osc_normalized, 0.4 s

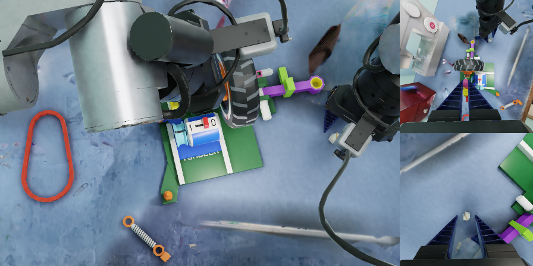R 380 -281 20, -25 20 -95, 57 82 2, 44. L 416 -42 255, 33 -41 -85, -94 -25 -25, 13. Camera 155 -2 858, 27 -3 -96, -1 -100 3

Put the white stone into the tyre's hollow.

[-0.003, 0.006, -0.026, -0.005, -0.004, -0.005, 1.00, 0.000, 0.000, 0.000, 0.000, 0.000, 0.000, 1.00]
